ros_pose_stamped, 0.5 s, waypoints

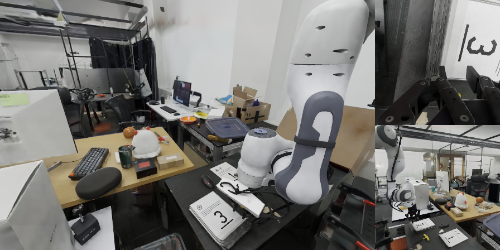R 434 168 101, 8 -3 -100, 99 7 8, 35. Camera 241 588 615, 72 -60 -36, -64 -77 0
pose: {position: {x: 0.4336, y: 0.1675, z: 0.1007}, orientation: {x: 0.683, y: 0.729, z: 0.019, w: 0.040}}
gripper: {position: 0.0347}

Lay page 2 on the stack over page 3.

pose: {position: {x: 0.4163, y: 0.0305, z: 0.0998}, orientation: {x: 0.422, y: 0.905, z: 0.015, w: 0.043}}
gripper: {position: 0.0353}
